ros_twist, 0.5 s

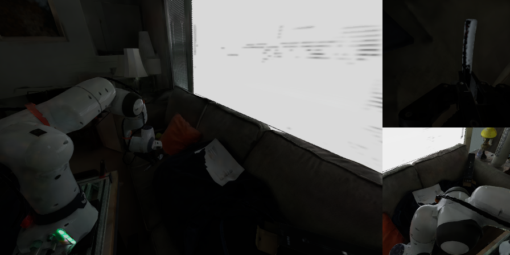R 302 544 171, -2 12 -99, -64 76 10, 12. Camera 282 -447 969, 29 84 -46, 94 -34 -2

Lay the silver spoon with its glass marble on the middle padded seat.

twist: {linear: {x: -0.001, y: 0.000, z: -0.031}, angular: {x: 0.05, y: -0.01, z: -0.01}}
gripper: {position: 0.000}
